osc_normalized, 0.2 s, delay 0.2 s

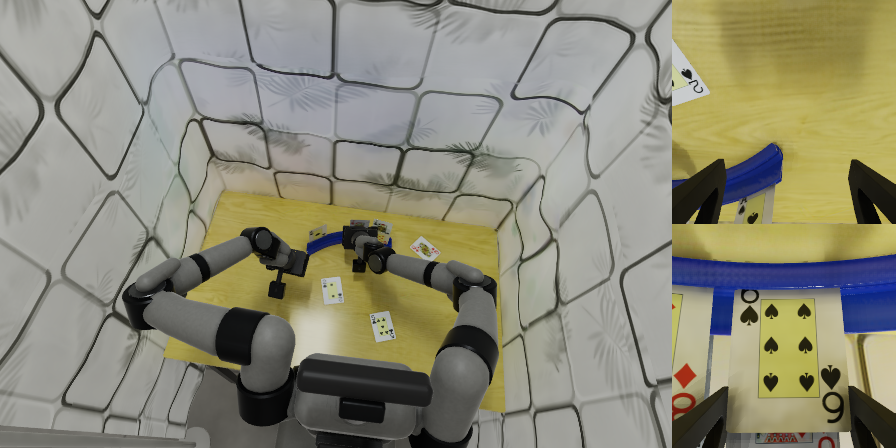R 546 11 81, 74 8 -67, -10 99 1, 62. L 376 201 119, 20 -8 -98, 13 99 -5, 66. Camera -83 43 1210, 49 3 -87, 11 -99 3

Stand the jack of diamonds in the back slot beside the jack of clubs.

[-0.004, 0.006, 0.000, 0.002, -0.009, 0.004, -0.66, 0.000, 0.000, 0.000, 0.000, 0.000, 0.000, -0.47]
